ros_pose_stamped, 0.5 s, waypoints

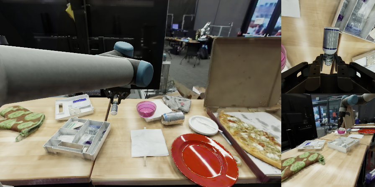R 544 79 147, 11 26 -96, -51 85 17, 23. Camera 15 -242 518, 83 29 -47, 34 -94 3
pose: {position: {x: 0.5438, y: 0.0795, z: 0.1472}, orientation: {x: -0.254, y: 0.957, z: 0.111, w: 0.089}}
gripper: {position: 0.0227}

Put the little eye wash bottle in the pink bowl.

pose: {position: {x: 0.6684, y: -0.0497, z: 0.1579}, orientation: {x: -0.410, y: 0.879, z: 0.103, w: 0.218}}
gripper: {position: 0.0000}
